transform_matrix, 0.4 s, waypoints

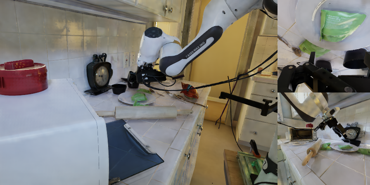R 613 -251 99, 29 -54 -79, 82 56 -8, 86. Camera 322 640 352, 30 -90 -30, -94 -33 6
matrix: -0.488 0.822 0.293 0.613 0.626 0.564 -0.539 -0.251 -0.609 -0.079 -0.789 0.099; gripper: 0.086

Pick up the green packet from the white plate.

matrix: -0.397 0.877 0.270 0.634 0.643 0.476 -0.600 -0.285 -0.655 -0.065 -0.753 0.048; gripper: 0.087
